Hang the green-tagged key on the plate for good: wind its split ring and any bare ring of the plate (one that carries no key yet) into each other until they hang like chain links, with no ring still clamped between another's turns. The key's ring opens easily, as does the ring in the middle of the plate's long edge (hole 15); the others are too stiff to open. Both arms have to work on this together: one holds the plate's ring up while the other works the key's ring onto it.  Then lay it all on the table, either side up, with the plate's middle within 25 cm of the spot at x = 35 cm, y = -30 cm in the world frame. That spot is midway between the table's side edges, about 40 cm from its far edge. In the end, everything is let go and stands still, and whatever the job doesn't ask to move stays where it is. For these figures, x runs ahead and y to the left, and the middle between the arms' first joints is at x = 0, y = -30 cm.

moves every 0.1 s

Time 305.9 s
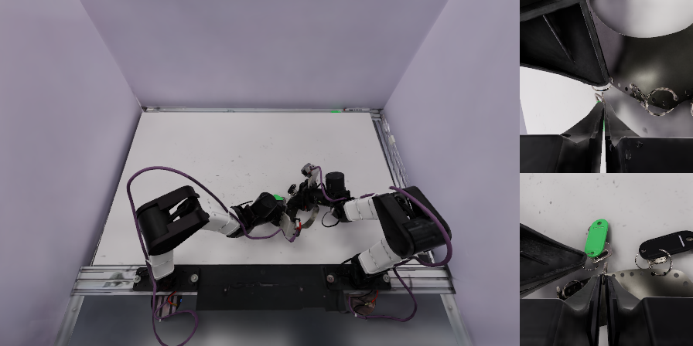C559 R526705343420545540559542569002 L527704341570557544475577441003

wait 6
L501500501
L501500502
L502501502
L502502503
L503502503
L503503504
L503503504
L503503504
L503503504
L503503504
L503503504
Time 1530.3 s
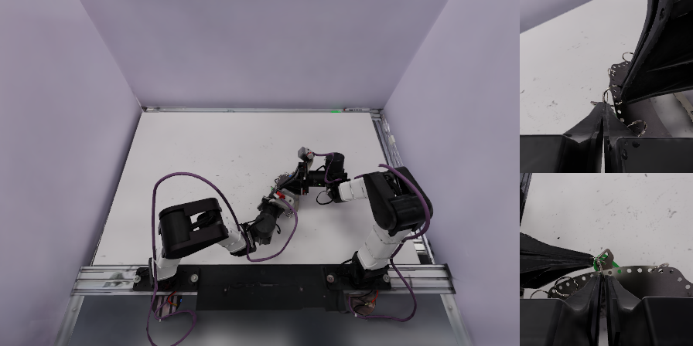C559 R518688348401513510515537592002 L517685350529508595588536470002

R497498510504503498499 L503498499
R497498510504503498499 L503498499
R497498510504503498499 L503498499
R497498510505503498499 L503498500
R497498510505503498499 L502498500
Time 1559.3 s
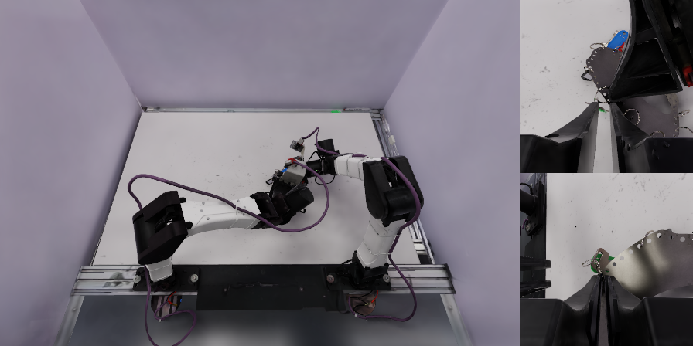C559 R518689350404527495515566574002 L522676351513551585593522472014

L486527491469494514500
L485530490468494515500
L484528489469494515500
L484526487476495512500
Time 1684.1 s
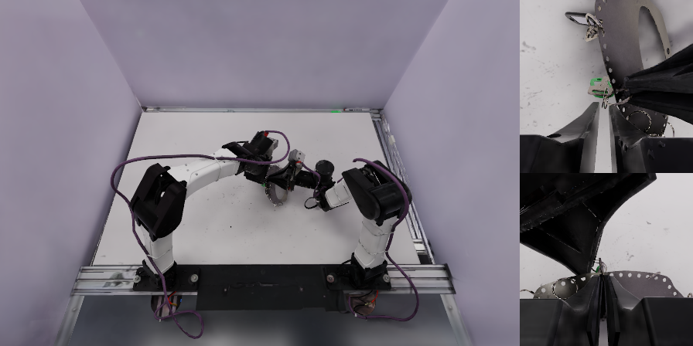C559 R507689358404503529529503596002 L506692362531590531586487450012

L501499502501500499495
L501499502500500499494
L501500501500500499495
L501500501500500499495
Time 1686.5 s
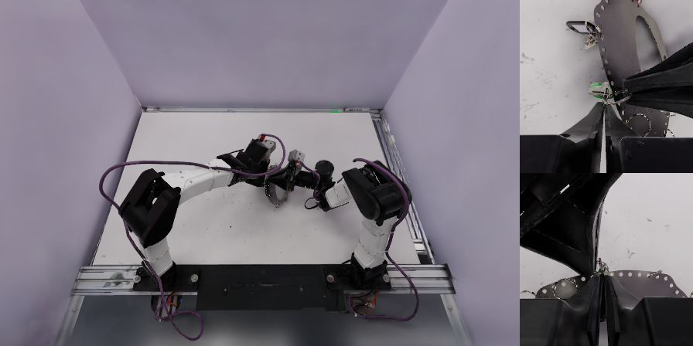C559 R507689358404504529529504596002 L507692363539582542585487448004

R500498501 L497496499508496498500
R500498502 L497496499504496499500
R500498502 L496497499503496499500
R500498501 L496497498503497500500
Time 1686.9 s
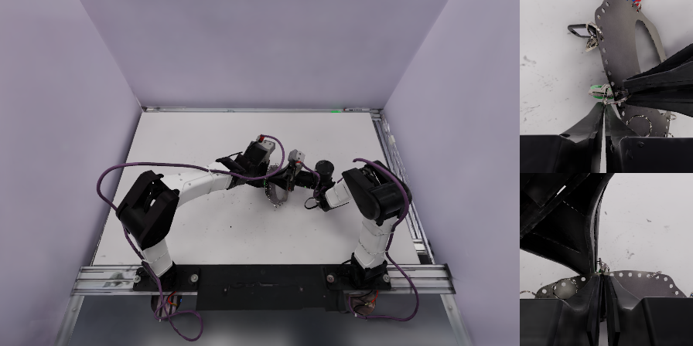C559 R507689358404504529529504596002 L507692363539580545585487449004

L496497498503497500500
L496498498502497500500
L496499497
L497500497
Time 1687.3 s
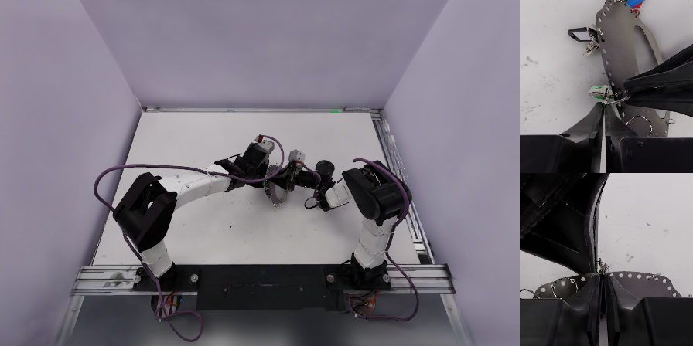C559 R507688358404503528528502596002 L507691363539578548586488451004

R501502501 L497501498
R501502501 L497502498
R501503501 L497502498
R501503501 L497502498
R501502501 L497502498
R501502501 L497502499
R500503501 L498501499
R500502501 L497502499
R500502500 L498502499
R500502500 L498501499
R501502501 L498501498
R501502501 L499501499
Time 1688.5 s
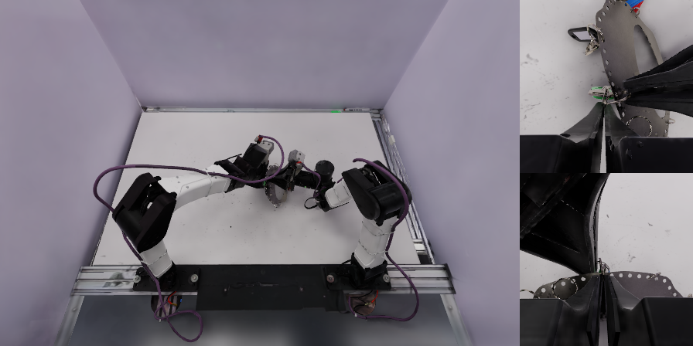C559 R507688357404503528528503596002 L506691363539579548586488451004

hold
hold
hold
hold
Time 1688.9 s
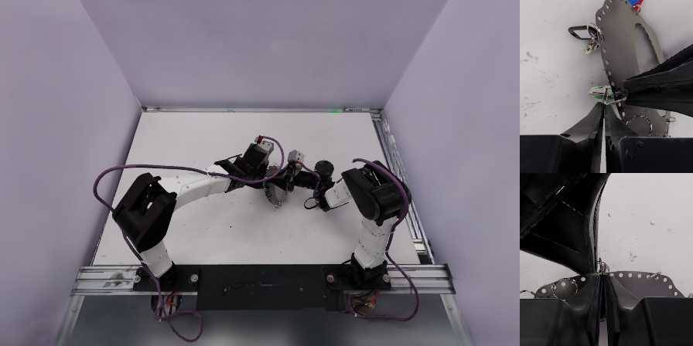C559 R507689357404503527527503596002 L506692362538579548586488451004

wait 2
L500499500503500499500
L500499499505500498500
L499499498508499497500
L498499499509499496500
R501499503 L499498500510498496500
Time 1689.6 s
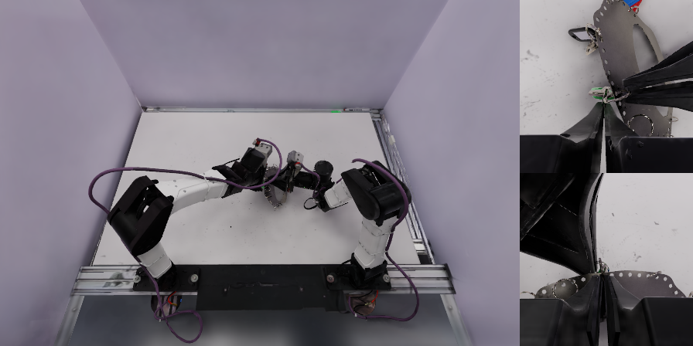C559 R506689356403504525525504597002 L505692361540576552586488451004

R502499504 L500498500510498495500
R502499505 L500498501508498497500
R502499505 L500498501505499498500
R502499505 L500498502503499499500
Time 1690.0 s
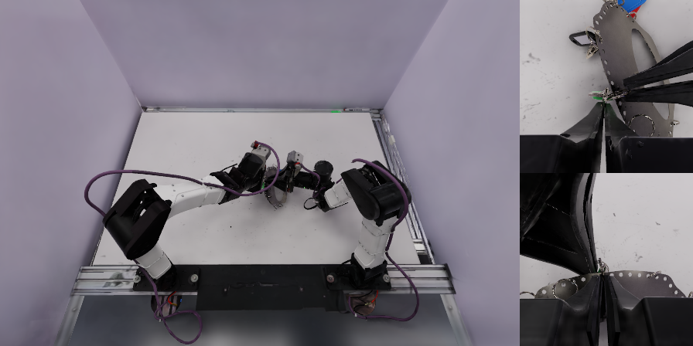C559 R506689356403504525525504597002 L505691361541571556586489451004

R502499505 L500498501
R502499505 L500498501
R502499504 L500498501
R502499504 L500498501
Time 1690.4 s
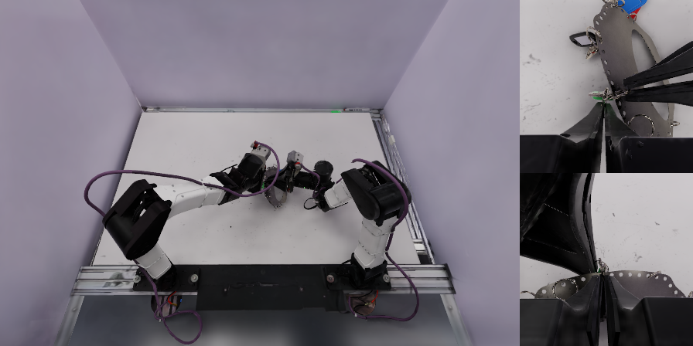C559 R506689356403504525525504597002 L505691361542571557586489451004

R502499504
R502500503
R501500503
R501500502
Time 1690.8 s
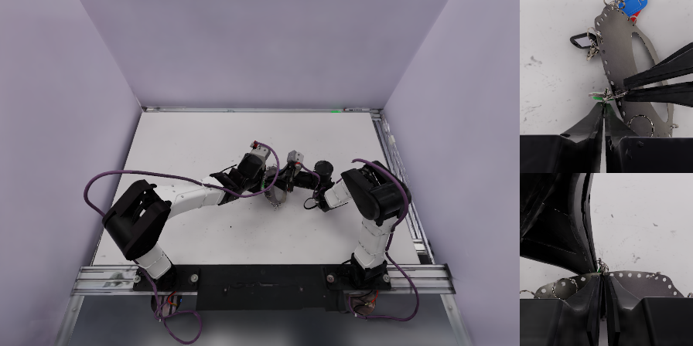C559 R506688356403503526526503597002 L505691361542570558587489451004

R501501502
R501501502
R501501502
R501501502
R501501502
R501501501
R501501501
R501501501
R501501501
L500501498504500498500
L500501498509499495500
L500501497513498494500
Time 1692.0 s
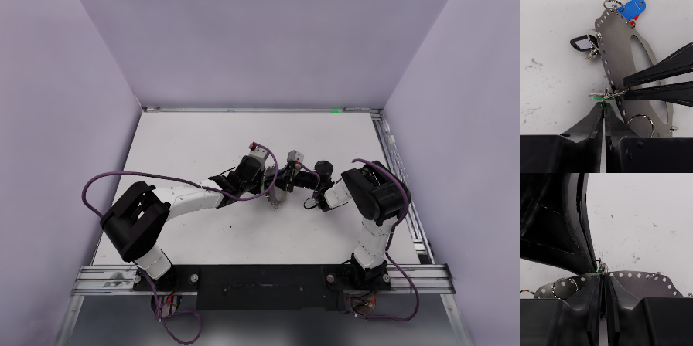C559 R506688356403503526526504597002 L505691361543565562587489451004

R501501501 L500500497515497493500
R502501502 L500501498515497494500
R502501503 L501500499516497493500
R502501503 L501500500511499495500
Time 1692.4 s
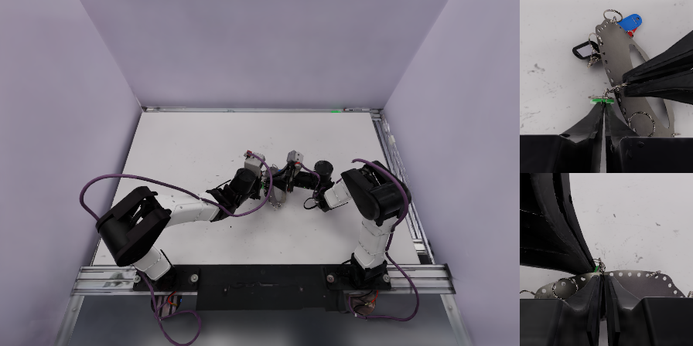C559 R506688356403503525525504597002 L504690360545554571587490453004

R502500503 L502500500507500497500
R502500504 L502500501504500500500
R502500504 L502501501
R502500504 L502501501
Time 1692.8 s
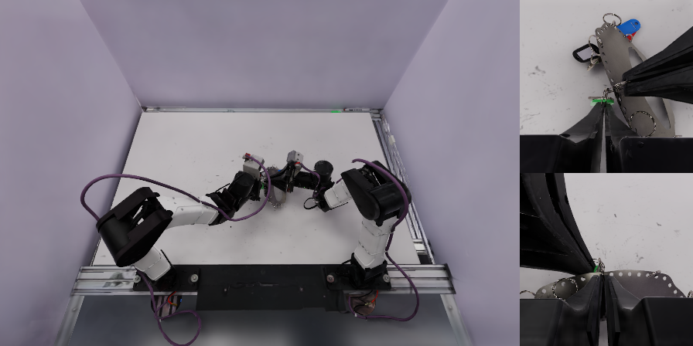C559 R506688355403503525525505597002 L504690360546549574588490453004

R502500504 L502501501
R502500504 L502501501
R502501504 L502501501
R502501504 L502502501
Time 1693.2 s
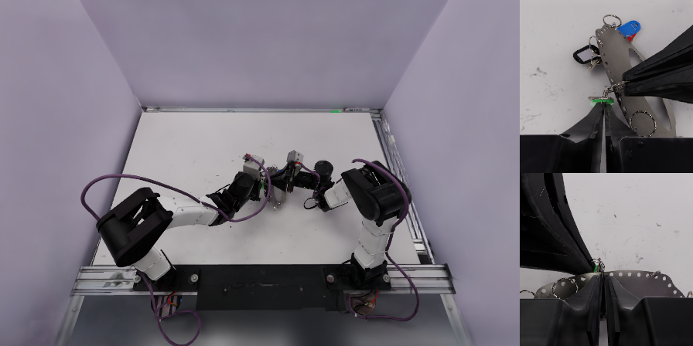C559 R506688355403503525525504597002 L504690360545548575588491453004

R502501504 L502502501
R502501503 L502502500
R501501502 L501502500
R501501502 L501502499
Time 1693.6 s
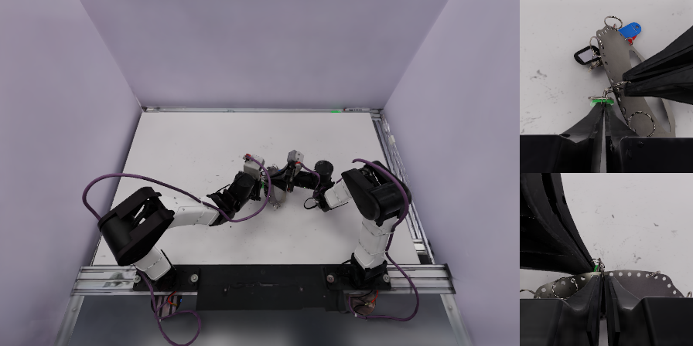C559 R506688356403503526526504597002 L504690360545547576588491453004

L501502498
L501502498
R500501501496500500499 L501502498501500499500
R500501501491500501499 L501502498504500497500
R500501500487499502499 L501502498506500496500
R500500501484499503499 L501500499508499496500
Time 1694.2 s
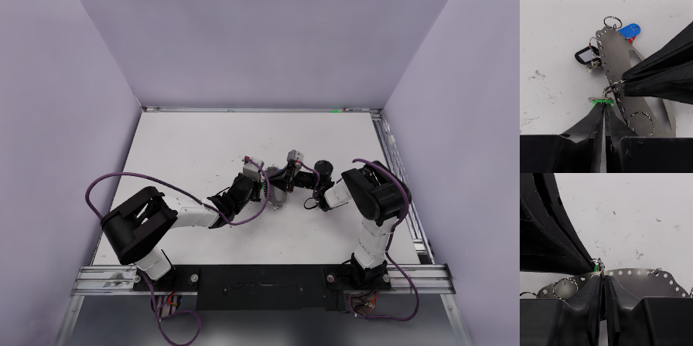C559 R506689356404505526526509596002 L505690360546543577588491453004

R499498501482499504499 L501498500509499496500
R499497501482498504499 L501498500510499496500
R499497500481497504499 L501498499510499495500
R498497499482496504499 L501498499510499496500
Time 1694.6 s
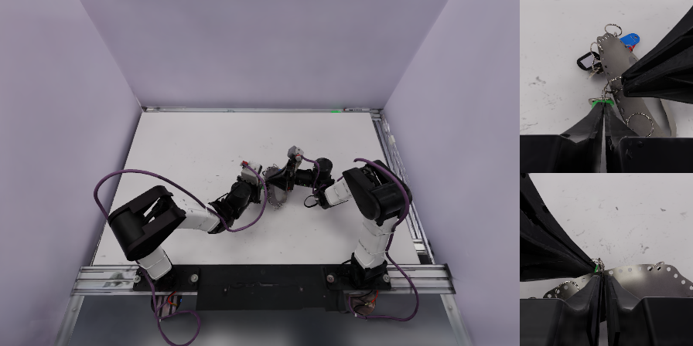C559 R507689357404507526527525593002 L505690360546534582588491454004

R498496498486496504499 L501498499507499497500
R498495498491496503499 L500499499505500498500
R497495497495496503499
R497495497497496503499
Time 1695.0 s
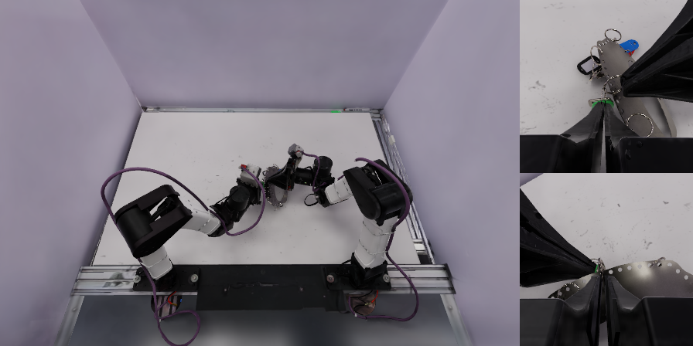C559 R507689357404508526528532591002 L505690360547529584588491454004

R497495497498496503499
R497495497498496503499
R497495497499496502499
R497496497500496502499 L500502499
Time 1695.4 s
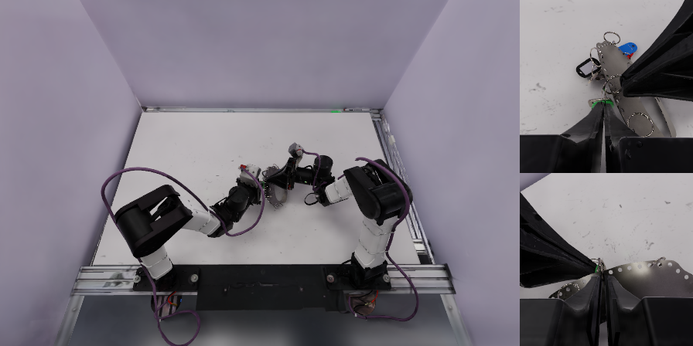C559 R507688357404507526527535590002 L505689360547527584588491454004

R497497497501496501499 L500503499
R498498497501497501499 L500503499
R498498496 L500503499
R498498496 L500503499
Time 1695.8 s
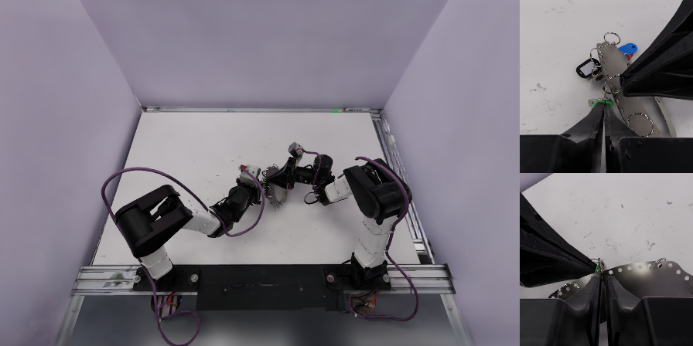C559 R507688357403507524525535590002 L505689360547527584588491454004

R498498497 L500503499
R498498497 L500503499
R498498497 L500503499
R498498497 L500503499
R498498497 L500503499
R498498497 L500503499
R498498497 L500503499
R499498498499498501499 L500503499501500500500
R499499498496498501499 L500502499504499499500
R499499498494498502499 L500502499506499498500
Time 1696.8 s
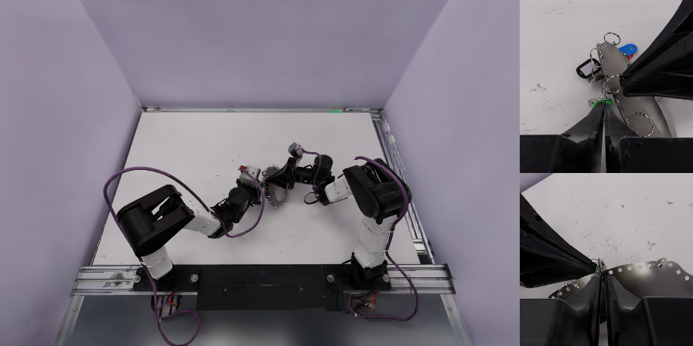C559 R507688357403507524525535590002 L505689360546526585588491454004

R499498499491498502499 L500501500507499497500
R499497500490498502499 L500499501508499496500
R499496501490498502499 L500497502509498496500
R498496501489498502499 L500496502510498496500
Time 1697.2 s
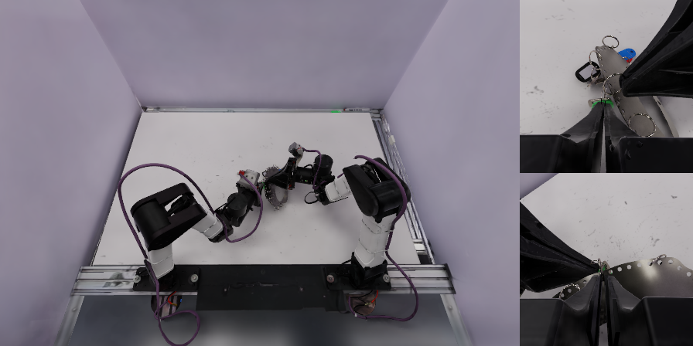C559 R507689357403507523524542588002 L505690359546518587589491454004

R498497501488498502499 L499496502510498496500
R498497501490498502499 L499496501507498497500
R498496501492499502499 L499495501505499498500
R498496500494499501499 L499496501503499499500
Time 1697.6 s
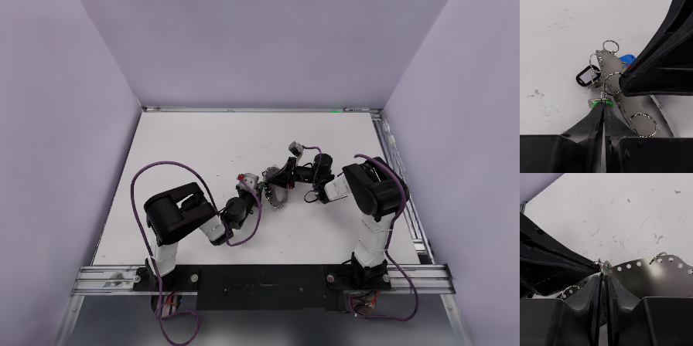C559 R507688357403507522522547585002 L505690359546512588589492455004

R498496501496499501499 L499496501
R498496501497499501499 L500496502
R499497500497499500499 L500497501
hold
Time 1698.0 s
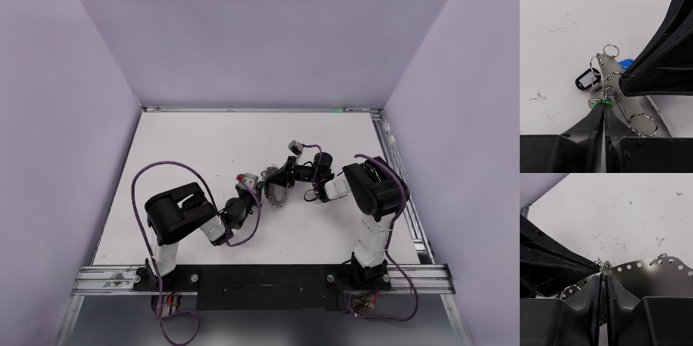C559 R507687357402507521521549585002 L504689360545510589589492456004

hold
hold
hold
hold
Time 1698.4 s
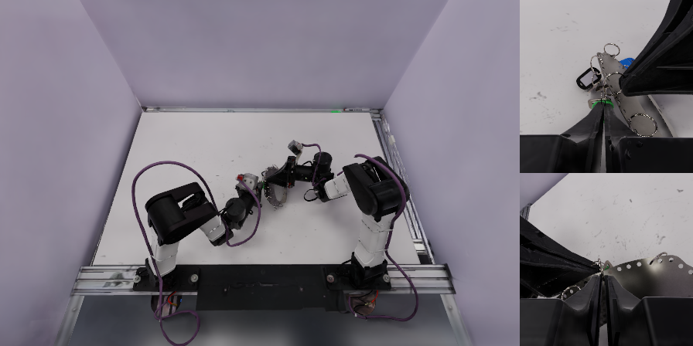C559 R507688357402508521522550584002 L504690359545510589589492456004

hold
hold
hold
R500499500497500501499 L501498500500501500490
R500499500494499502499 L500497500
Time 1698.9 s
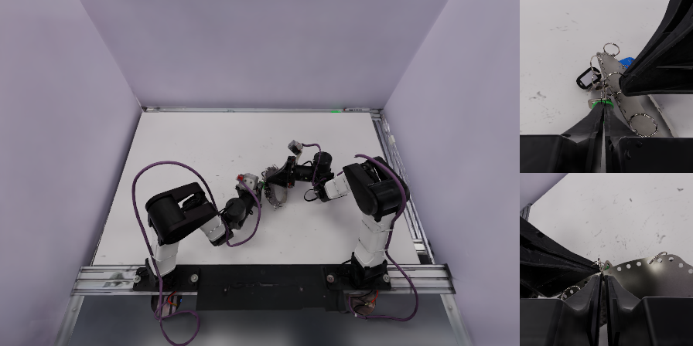C559 R507688357402508521522551583002 L505690359545510589589492456003

R500499500491499502499 L500497500
R499499500489499503499 L499497499
R499500501487499503499 L499497499
R499501501486499503499 L498497499
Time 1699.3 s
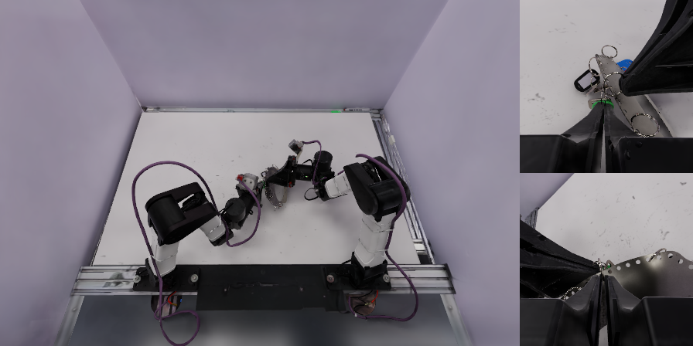C559 R507687357402508520521558578002 L505689359546509588589492455003

R499502501486498504499 L498498498
R499503501485498504499 L497499498
R499505501489499503499 L497501498
R499504501493499502499 L498500498
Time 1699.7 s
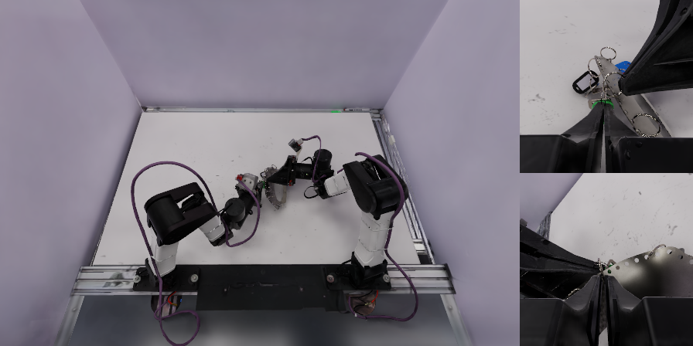C559 R507686357402508518518568571002 L505688359546509588589492455003

R499504501496500501499 L498500498
R499504501 L498500499
R500504501 L498501499
R500505502 L498501499
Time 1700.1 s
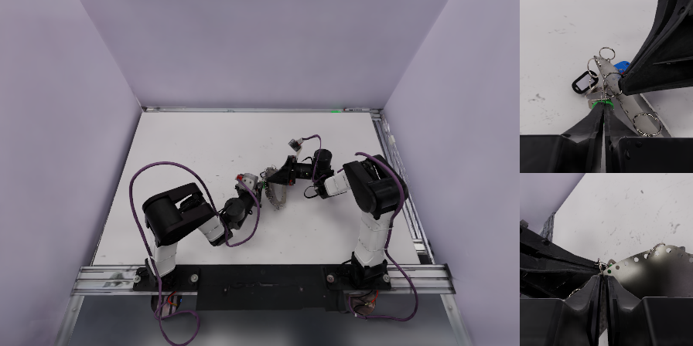C559 R507686357402508517517570570002 L505688359546510588589492454003

R500505502 L498501500
R500504502
R500502503
R500501503 L499498501
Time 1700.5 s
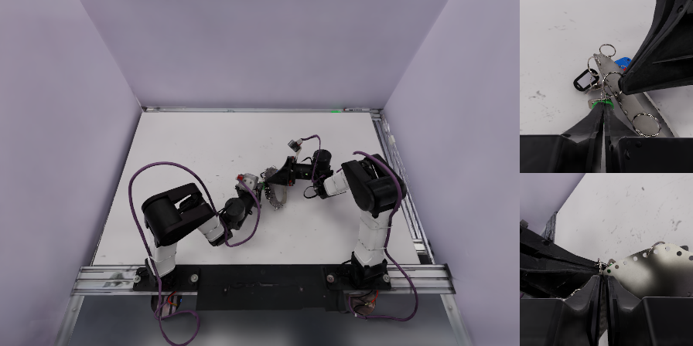C559 R507687357402508516517571568002 L504689359546511588589493454003

R500501503 L499498501
R500500503 L499498501
R500500503 L499498501
R500500503 L499498501
R500500503 L499498501
R500500503 L499498501
R500500502 L499498501
R500500502 L499498501
R500500502 L500498501
R500500502 L499497500
R500500502 L499497499
R500500502 L498497499
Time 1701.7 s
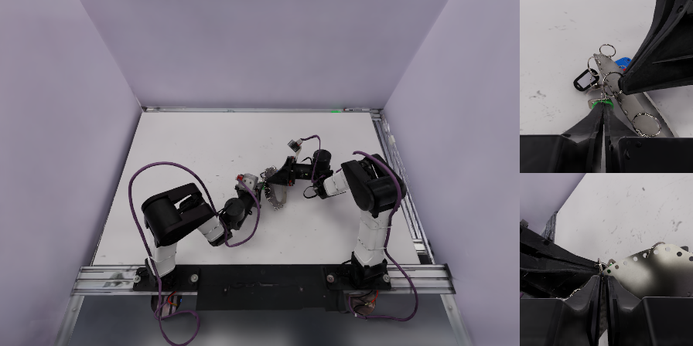C559 R507687357402507516516571569002 L504689358546511588589493454003

R501501502 L498496498
R501500503 L498496498
R502501503 L498496498
R502501503 L499496498
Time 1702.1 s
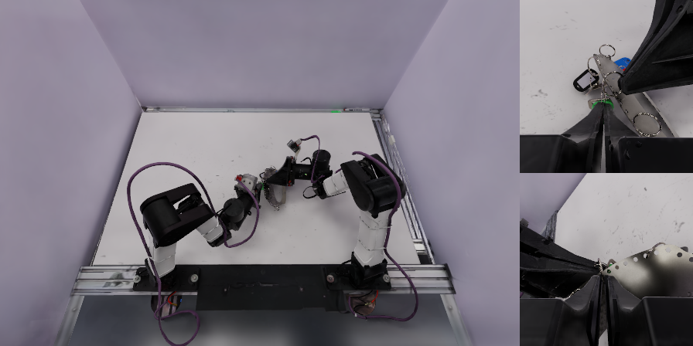C559 R506686356401507515516570569002 L504689358546511588589493454003

R503501504 L499496499
R503501504 L500496499
R503502504 L500496499
R503502504 L500496499
R503502504 L500497499
R504502504 L501497499
R504502504 L501497499
R504502504 L500497499
R504502504 L500497499
R504502504 L501497499
R504502504 L501497499
R504502504 L500497499
R504502504 L500496499
R504502504 L499496499
R504502504 L498495498
R504502504 L498495498
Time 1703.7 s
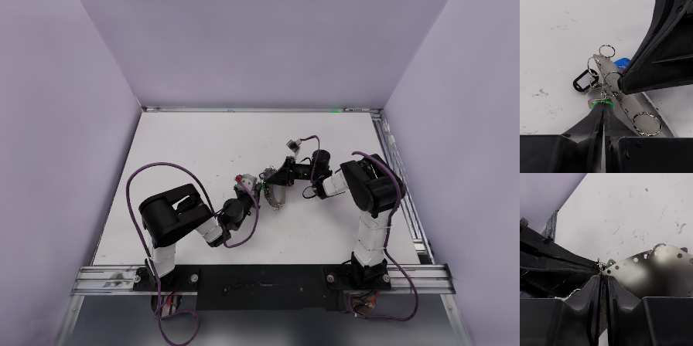C559 R506686356401507515515570570002 L503689358546511588589493454003

R504502504 L498495498
R505502505 L498495499
R505502505 L498495499
R506503505 L498495499
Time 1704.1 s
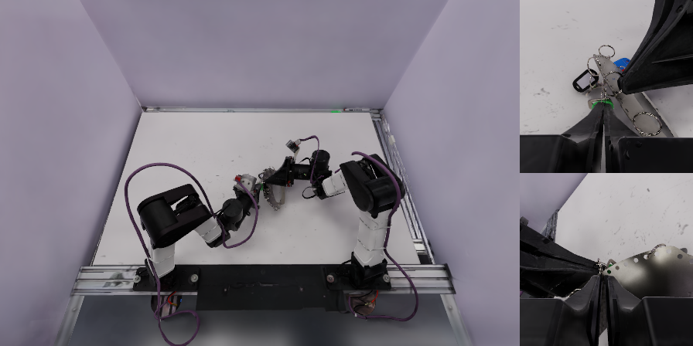C559 R505686356401507514515569570002 L503688357546512588589493454003

R506503505499503499499 L499495499
R506503506499503499499 L499495500
R506503506499503499499 L499495500
R506503506499503499499 L499495500
R506503506499503499499 L499495500
R506503506499503499499 L499495500
R506503506499503499499 L499495500
R506503506499503499499 L499495500
R506503506499503499499 L499495500
R507503506499503499499 L499495500
R506503506499503499499 L499495500
R506503506499503499499 L500495499
R506503506499503499499 L501495499
R506503506499503499499 L502494498
R506503506499503499499 L504494498
R506503506499503499499 L505494497
